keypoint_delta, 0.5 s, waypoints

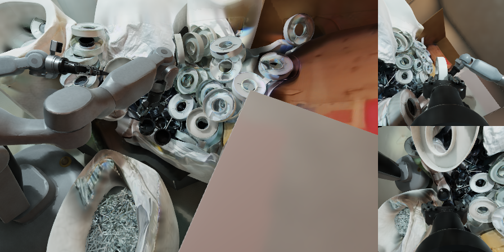R -161 915 499, -22 96 -15, 73 27 63, 91. L -327 812 645, 98 6 -17, -5 -82 -58, 34. Camera 1119, 0 89 45, 100 0 0

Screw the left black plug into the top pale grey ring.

R475567503496498496504502499 L500500500502528519498472480
